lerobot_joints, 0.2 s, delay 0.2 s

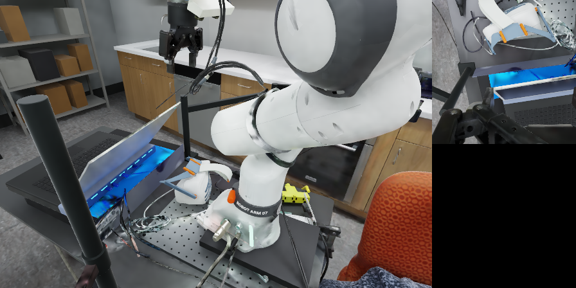R joints 136 -55 16 -144 17 93 -30, 280 -83 452, 8 2 -100, 9 100 2, 88. Camera -124 478 634, 40 -75 -53, -88 -47 0
{"j1.pos": 135.9, "j2.pos": -55.4, "j3.pos": 15.6, "j4.pos": -143.9, "j5.pos": 16.6, "j6.pos": 93.1, "j7.pos": -29.9, "grip.pos": 100}

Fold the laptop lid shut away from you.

{"j1.pos": 145.7, "j2.pos": -57.8, "j3.pos": 18.1, "j4.pos": -142.5, "j5.pos": 17.5, "j6.pos": 89.6, "j7.pos": -29.4, "grip.pos": 100}
